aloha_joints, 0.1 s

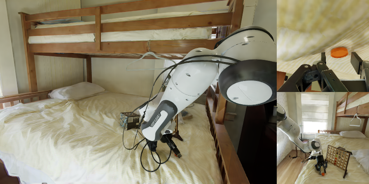R joints 50 55 -48 -109 15 122 122, 508 -52 113, -37 -47 -80, 82 -57 -5, 48. Camera 164 592 594, 71 -67 -20, -68 -73 4
[0.879, 0.959, -0.837, -1.903, 0.260, 2.134, 2.125, 0.55]

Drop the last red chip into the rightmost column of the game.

[0.852, 0.963, -0.816, -1.883, 0.242, 2.124, 2.109, 0.54]
